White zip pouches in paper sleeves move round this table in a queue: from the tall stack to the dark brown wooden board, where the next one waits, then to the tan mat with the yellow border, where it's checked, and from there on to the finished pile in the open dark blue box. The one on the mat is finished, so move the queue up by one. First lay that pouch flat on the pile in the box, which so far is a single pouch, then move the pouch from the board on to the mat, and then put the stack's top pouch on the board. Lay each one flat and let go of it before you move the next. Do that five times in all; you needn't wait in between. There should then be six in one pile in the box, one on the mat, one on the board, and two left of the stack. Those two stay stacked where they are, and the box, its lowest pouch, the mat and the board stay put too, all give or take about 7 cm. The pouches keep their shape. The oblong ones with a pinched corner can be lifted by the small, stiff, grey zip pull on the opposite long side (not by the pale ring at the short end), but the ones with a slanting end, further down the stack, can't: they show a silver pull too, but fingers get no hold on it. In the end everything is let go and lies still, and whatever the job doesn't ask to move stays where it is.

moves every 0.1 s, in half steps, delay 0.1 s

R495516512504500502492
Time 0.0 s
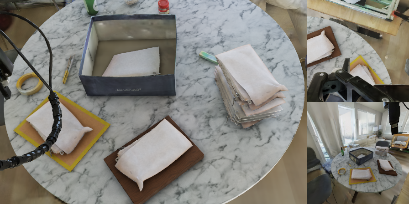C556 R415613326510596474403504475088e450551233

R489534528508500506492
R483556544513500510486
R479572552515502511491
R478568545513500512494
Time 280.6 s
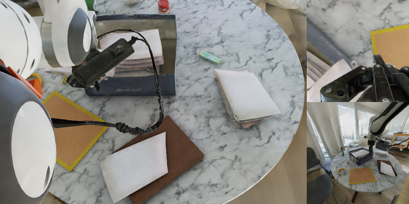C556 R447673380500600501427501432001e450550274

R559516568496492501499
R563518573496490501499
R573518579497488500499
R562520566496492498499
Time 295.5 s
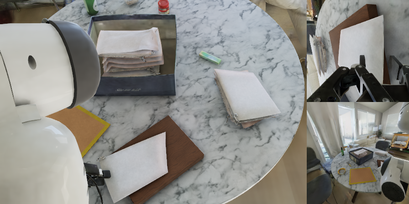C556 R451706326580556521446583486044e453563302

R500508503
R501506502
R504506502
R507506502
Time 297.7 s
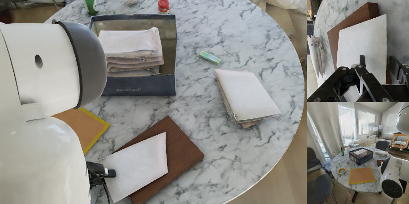C556 R453708328580556521445583486042e454564303

R499500498500500500460
R499500498500500500469
R499500498500500500479
R499500498500500500482
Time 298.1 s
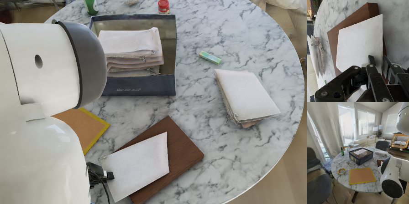C556 R453708328580556521445583486017e455564303

R499500498500500500482
R499500498500500500482
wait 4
R500490500
R500480500
R500462500
R503444500
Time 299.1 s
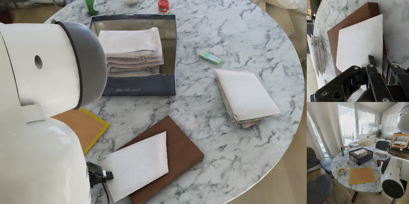C556 R453707328579557521445582485017e454562301

R506414500
R510388502
R517404507505498493490
R527420519511496488490e357462288
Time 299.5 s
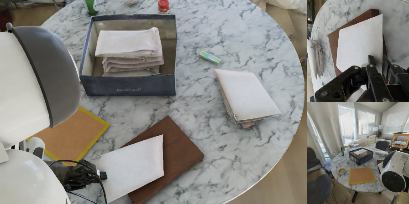C556 R449701324577562515440578482017e449555286

R535430538518494484490
R524450534516496488490
R509472516509498495490
R498488504
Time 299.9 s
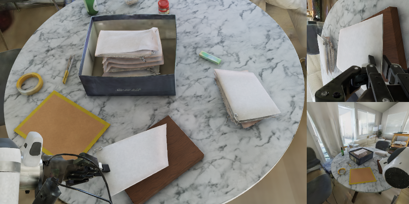C556 R454693327580557520445582485017e435551265

R493494501
R493496501
R494498502
R497498503
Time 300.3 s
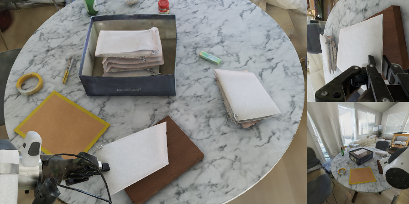C556 R454692327580556521446583486017e433551262

hold
hold
hold
hold
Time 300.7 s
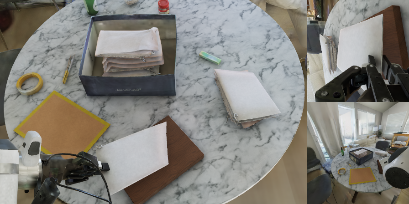C556 R454691327580556521445583486017e433551262

hold
R488492508500502500490
R481482514500504500490
R458482531502510499490
R443482544500516497490e615520673
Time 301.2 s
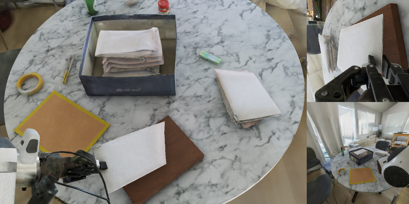C556 R452690329580557520445582486017e434551264

R448494537499516498490
R439516542497520505490
R434530546498524507490
R425532554500524506490
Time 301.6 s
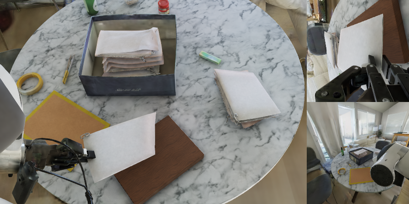C556 R444686335582554516447584490017e443553279

R437530541500520503490
R437530544500518500490
R437528546502520499490
R430526557503520497490
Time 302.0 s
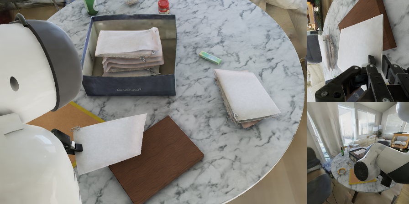C556 R434689341582557508443582493017e449561299

R445524547502518496490
R445526547502518496490
R442528550502522493490e467582581
R435530553502524493490
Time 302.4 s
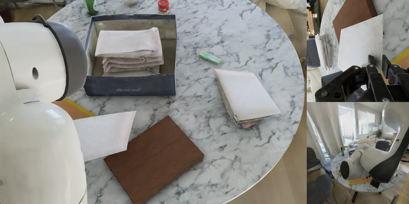C556 R424691348582558502442582497017e447569310

R449526542502520493490
R445528537500522494490
R445530537499526493490
R438530545499528493490
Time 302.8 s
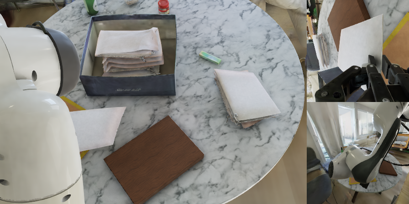C556 R415693356581558497442581502017e441577317

R452528533499524493490
R451536535498524491490
R449540536498526491490
R442542542499528490490
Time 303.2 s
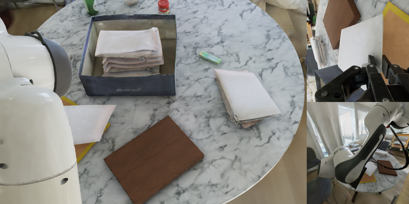C556 R405694363581559491442581506017e435586322

R457540529498526491490
R457548529497526490490
R459554530497524490490
R464554528497524490490
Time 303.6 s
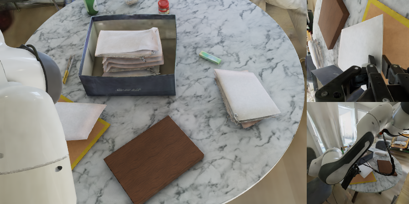C556 R396697370579559485442581512017e427597325

R471560522495522488490
R483562514494518490490
R492560509494516490490
R504552505494514490490
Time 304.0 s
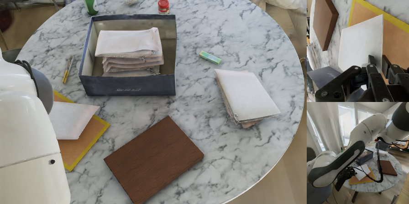C556 R388702374578559480443581515017e419607326

R511548501495512488490
R517544498495510488490
R520544496497508487490
R523538493497508487490
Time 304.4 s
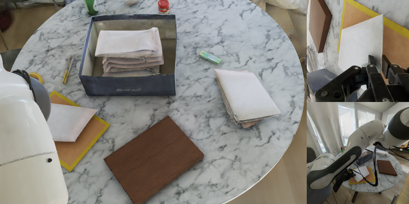C556 R386706376577560478443580516017e415613326

R528538492497506487490
R529538491497506487490
R530534492497506487490
R530534492497506487490
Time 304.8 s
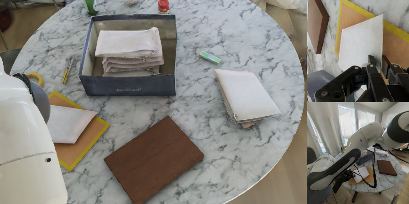C556 R385708376577560477443580516017e414616326

R530532492497504487490
R530530492497504487490e489528499
R530528492498504486490
R529526491498504489490
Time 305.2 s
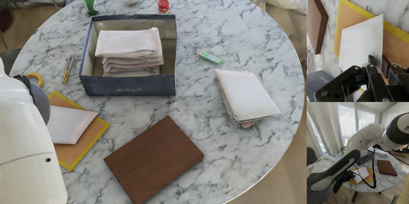C556 R386710376577559476443581516017e414617326

R526524491498504489490
R526524491498506491490
R523522490498506491490
R518518490499504493490
